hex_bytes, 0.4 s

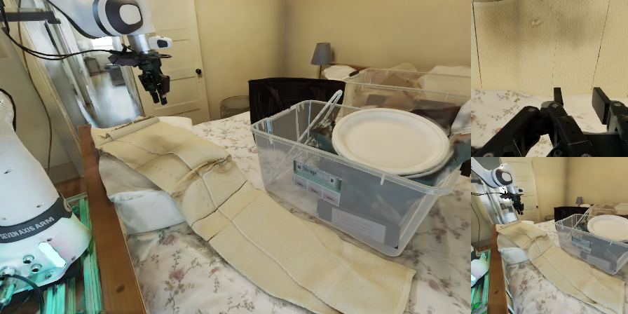R -283 246 824, 5 100 5, -83 2 55, 37. Camera 560, -2 52 86, 100 4 0

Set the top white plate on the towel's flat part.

7BF5A87728017DB7E0934
